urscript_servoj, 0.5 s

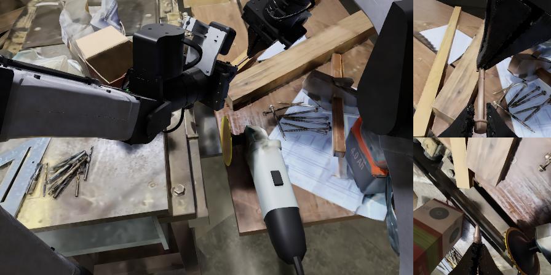R joints 19 132 135 -76 -21 55, 456 -3 175, 14 42 -89, -52 -74 -43, 4. L joints -20 88 41 28 13 4, 404 37 171, 78 -53 -33, -56 -83 1, 13. Camera -83 0 567, 63 12 -77, 11 -99 -6
servoj([0.3352, 2.2974, 2.3475, -1.3223, -0.3600, 0.9670]) # right
rq_move(244) # right
servoj([-0.3539, 1.5346, 0.7107, 0.4858, 0.2195, 0.0742]) # left
rq_move(220) # left

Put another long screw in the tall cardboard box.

servoj([0.3355, 2.2973, 2.3474, -1.3204, -0.3604, 0.9693]) # right
rq_move(194) # right
servoj([-0.3547, 1.5346, 0.7108, 0.4865, 0.2184, 0.0739]) # left
rq_move(255) # left
